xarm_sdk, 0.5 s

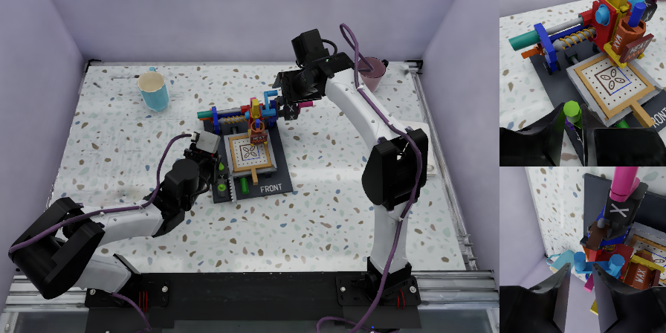R 476 -72 181, 50 19 -84, -83 -15 -53, 29. L 322 98 113, 91 -34 -25, -35 -94 0, 18. Camera -168 10 949, 48 0 -88, -1 -100 0
right.set_servo_cartesian([475.8, -72.2, 181.3, -147.8, 4.9, -77.0])
right.set_gripper_position(290)
left.set_servo_cartesian([321.9, 98.1, 113.1, -179.9, -75.5, -20.8])
left.set_gripper_position(177)

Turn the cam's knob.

right.set_servo_cartesian([483.9, -57.6, 173.4, -146.3, 5.2, -77.0])
right.set_gripper_position(279)
left.set_servo_cartesian([324.5, 94.5, 119.7, -181.6, -76.0, -19.2])
left.set_gripper_position(0)
